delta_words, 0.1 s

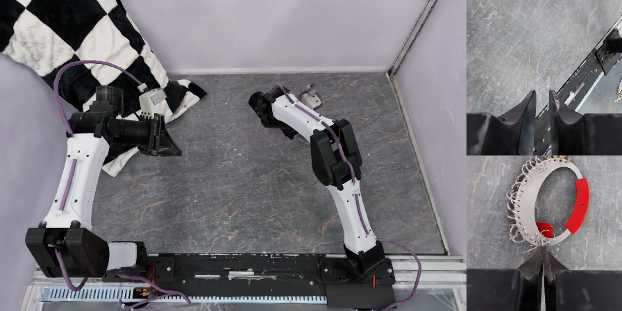R 199 893 601, 73 60 34, 43 0 -90, 1. L -168 707 417, 77 58 28, 63 -58 -52, 13. Camera 963, -3 87 49, 100 3 0

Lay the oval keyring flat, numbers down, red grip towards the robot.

R left 3 down 3 away 14 tipnear 1 close 1 L right 0 close 1
